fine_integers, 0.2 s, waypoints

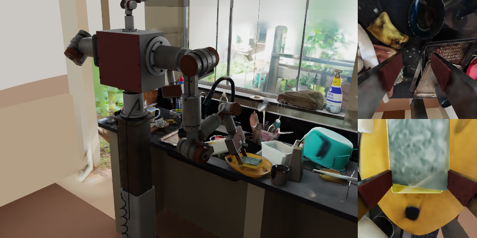R 349 -448 55, 20 -31 -93, -97 -21 -14, 73. L 619 219 144, 5 -17 -98, 26 -95 18, 42. Base. Camera -1128 -1172 867, 74 58 -34, 62 -79 0
34897,-44755,5538,22929,-18964,5502,7330,61905,21868,14407,29354,3926,425,4249,0,0,0

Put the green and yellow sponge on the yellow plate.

34920,-44868,4741,22865,-19058,5598,6885,61896,21897,14408,29343,3922,441,4246,0,0,0
